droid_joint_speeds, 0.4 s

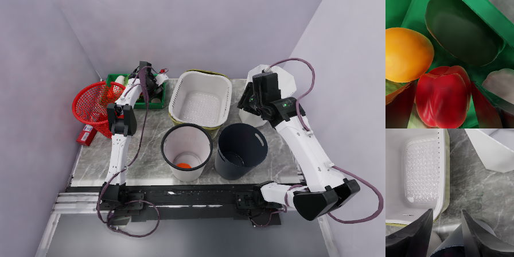R joints 18 72 81 -49 16 33, 328 -225 304, 78 -4 -63, -24 -94 -25, 41. L joints -8 155 145 -45 1 48, 630 245 52, 56 -11 -82, -70 -58 -41, 76. Camera -124 6 864, 51 -2 -86, -1 -100 2

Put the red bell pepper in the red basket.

[0.00, 0.00, 0.00, 0.00, 0.00, 0.00, 0.53, 0.00, -0.01, -0.01, 0.01, 0.00, 0.00, 0.69]
